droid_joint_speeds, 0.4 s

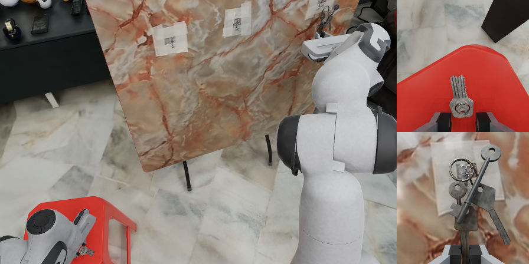R joints 1 30 -42 -98 134 128 -76, 688 -633 403, 100 -1 -5, -2 -100 -7, 7. L joints 61 23 -34 -154 60 166 145, 356 336 37, -1 -1 -100, -76 65 0, 22. Camera 10 38 1061, 54 -18 -83, -32 -95 0

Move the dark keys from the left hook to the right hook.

[-0.03, 0.05, 0.01, 0.06, -0.01, -0.01, 0.03, 0.94, -0.01, 0.00, 0.01, 0.00, 0.00, 0.01, 0.00, 0.70]
